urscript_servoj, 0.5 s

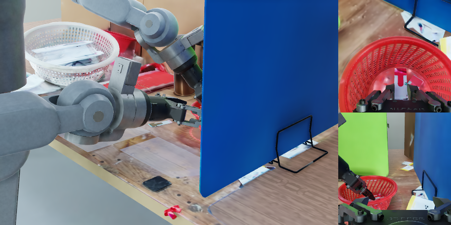R joints -98 80 34 127 9 -13 -5, 417 -215 136, 95 14 -27, 14 -99 -1, 103. L joints -10 -70 67 -82 -92 34 -25, 572 -108 36, 42 -41 -81, -70 -71 -1, 22. Camera -112 -908 483, 50 78 -38, 84 -54 -1
servoj([-1.7149, 1.4008, 0.5919, 2.2114, 0.1625, -0.2183, -0.0864]) # right
rq_move(0) # right
servoj([-0.1743, -1.2245, 1.1738, -1.4282, -1.6129, 0.5873, -0.4375]) # left
rq_move(202) # left

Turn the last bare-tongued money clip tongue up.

servoj([-0.2446, -1.2373, 1.2870, -1.4164, -1.6791, 0.5102, -0.4144]) # left
rq_move(170) # left
